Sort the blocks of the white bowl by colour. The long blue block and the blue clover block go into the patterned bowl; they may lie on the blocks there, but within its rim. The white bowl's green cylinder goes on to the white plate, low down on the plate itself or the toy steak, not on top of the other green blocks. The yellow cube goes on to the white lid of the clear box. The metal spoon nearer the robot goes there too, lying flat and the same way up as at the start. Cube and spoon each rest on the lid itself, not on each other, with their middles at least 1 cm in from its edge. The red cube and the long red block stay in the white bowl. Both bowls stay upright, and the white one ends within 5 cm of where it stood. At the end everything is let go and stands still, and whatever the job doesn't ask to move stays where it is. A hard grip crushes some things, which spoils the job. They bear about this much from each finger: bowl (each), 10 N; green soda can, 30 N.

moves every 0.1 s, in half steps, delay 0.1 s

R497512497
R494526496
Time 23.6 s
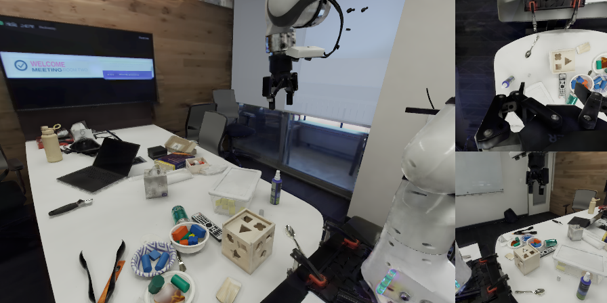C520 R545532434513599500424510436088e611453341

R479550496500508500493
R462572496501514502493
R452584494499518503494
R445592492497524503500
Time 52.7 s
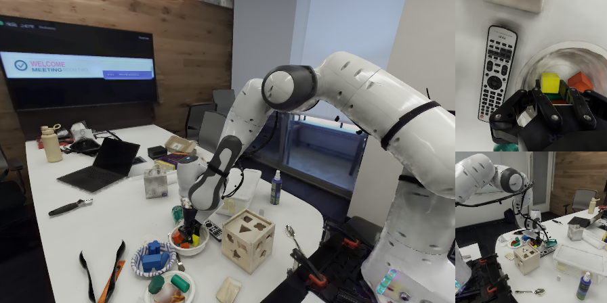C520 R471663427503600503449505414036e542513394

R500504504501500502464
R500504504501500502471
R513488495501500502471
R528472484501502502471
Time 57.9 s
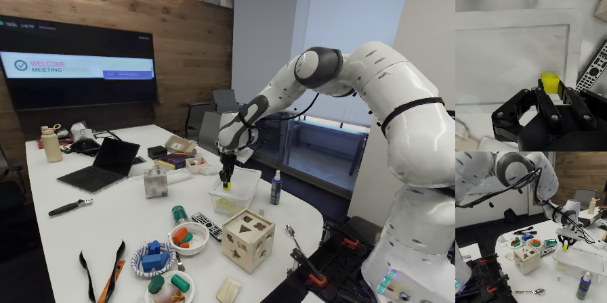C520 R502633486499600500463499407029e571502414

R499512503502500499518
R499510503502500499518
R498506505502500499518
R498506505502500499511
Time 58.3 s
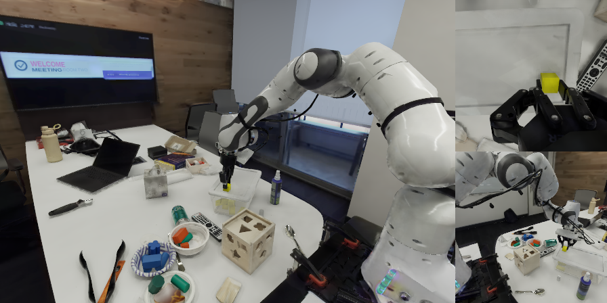C520 R502634485499600499463499407045e571503414

R510488494
R525470481
R517448467503500501534
R511426452503500503534
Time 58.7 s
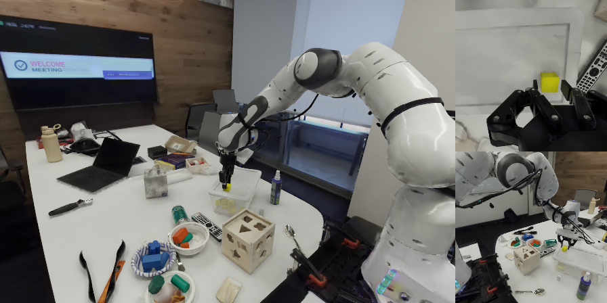C520 R502633485499600499463499407049e571501413

R497428441502500506532
R487438432503502507522
R476466421505502511513
R469490413505504513500
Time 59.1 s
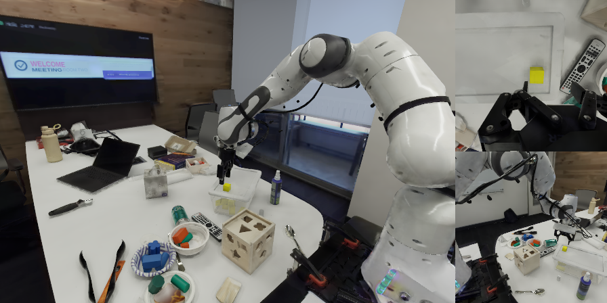C520 R499624478496600500465498406081e572494409

R464510407505504513500
R461518406505506513500
R462520408506506515500
R462520412508506514500
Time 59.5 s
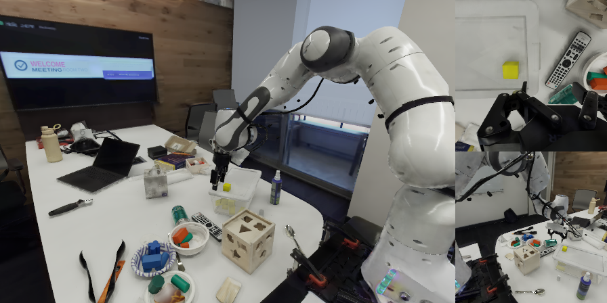C520 R491628466490599501465497406081e570492407

R463520416508506514500
R462520418507504512500
R463524425507504512500
R463526426507504512500
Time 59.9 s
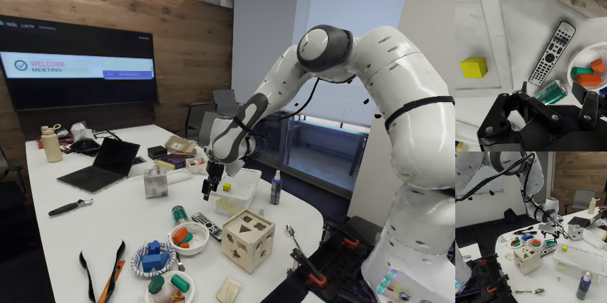C520 R482632454483599502465496406081e566492404

R463528426508504514500
R463530425508504514500
R462530423508504514500
R461530421508504514500
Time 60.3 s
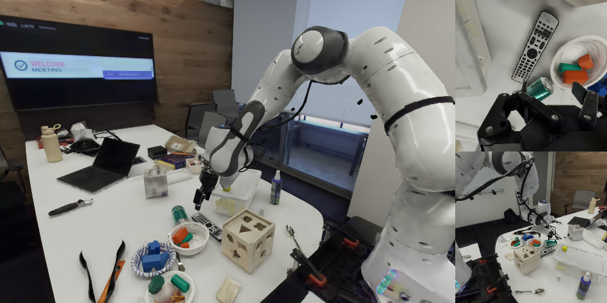C520 R475637442477597504464496407081e560494401

R461528421508504514500
R466526428507504512500
R472522436506502510500
R483514459506502508500
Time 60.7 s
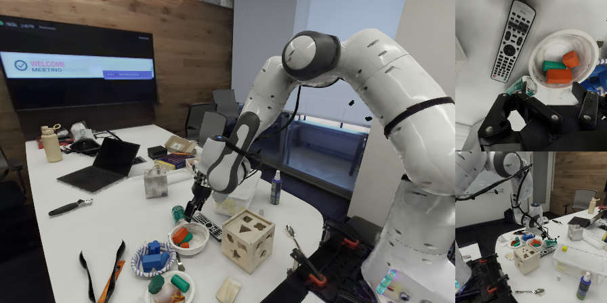C520 R468641431472596507464496407081e553496397

R484514476505504507500
R484514487503504507500
R481516491503504507500
R477516492503504507500
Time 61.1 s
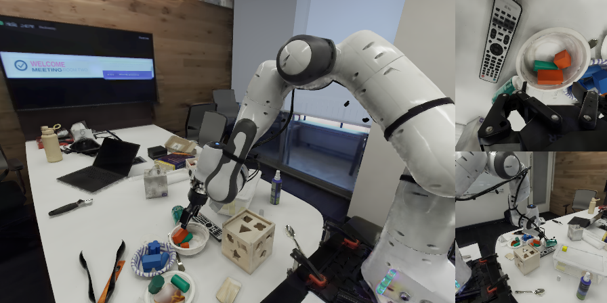C520 R465644427470595508465496407081e549498394

R478518494502504506500
R481516495502504506500
R481516497502504506500
R486518497502504506500
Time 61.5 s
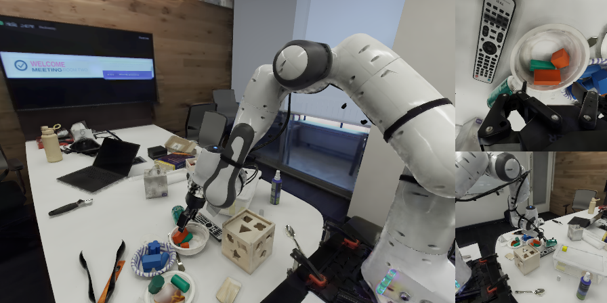C520 R463646425469595508465496407081e548501394

R488518498502504504500
R491516499
R492510501
R494506502502504504500
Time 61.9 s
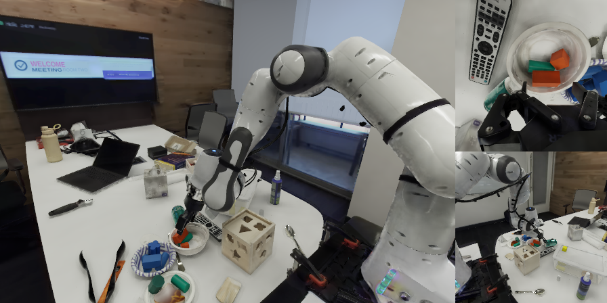C520 R462648425469595508465496407081e546502394

R496502502502504504500
R496500502502504504500
R496500502502504504500
R496500502502504504500
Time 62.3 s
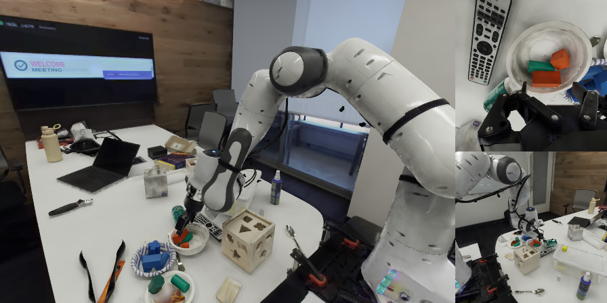C520 R462649425468595508464496407081e546503394

hold
hold
hold
hold
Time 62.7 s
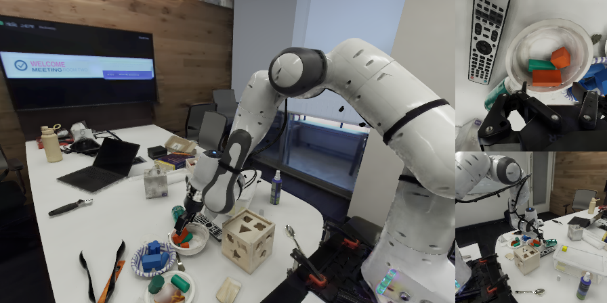C520 R461649425467594509463496407081e546503393

hold
hold
R498518501500498500491
R493536503500496500491
R491536504500496500492
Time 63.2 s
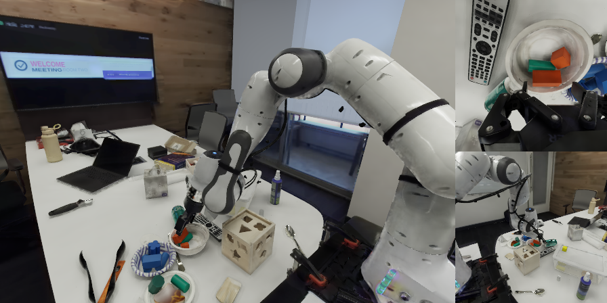C520 R462650425468594509463496407072e545505394

R491528504
R491516504
R491506504
R493502505
